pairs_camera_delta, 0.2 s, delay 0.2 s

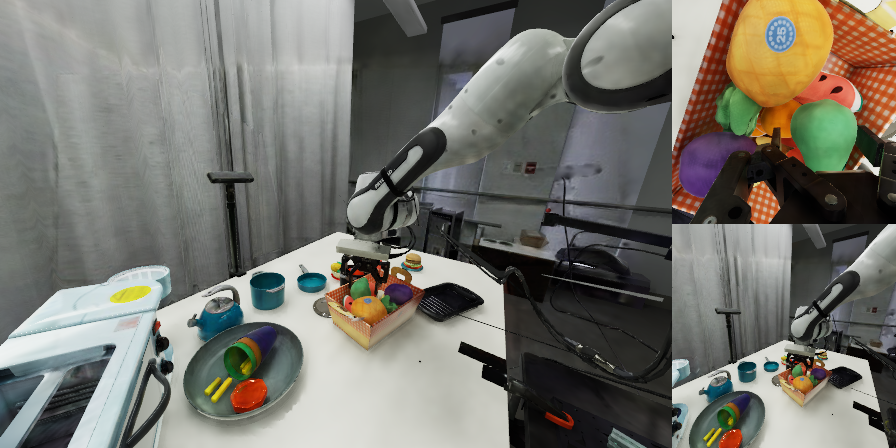R 82 197 723, -5 96 28, -94 -14 32, 76. Camera 490, 4 -96 -28

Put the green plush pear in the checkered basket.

position x=+5 y=-78 z=-24 rotation rx=+0.1 ry=+0.1 rz=-0.3 grip=+11
